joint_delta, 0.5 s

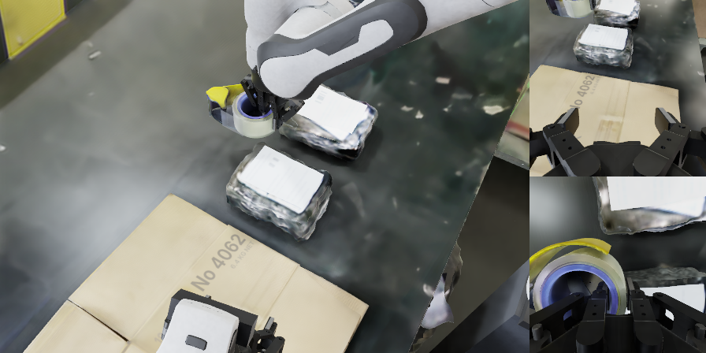R joints 4 25 -5 -110 3 135 46, 623 -332 129, -1 1 -100, -100 6 1, 17. L joints -14 -3 -9 -143 -77 143 74, 449 53 213, 14 -69 -71, -98 -20 0, 85. Camera 305 221 876, 29 -48 -83, -86 -52 0

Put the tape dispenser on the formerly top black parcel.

R570357509279482580639484
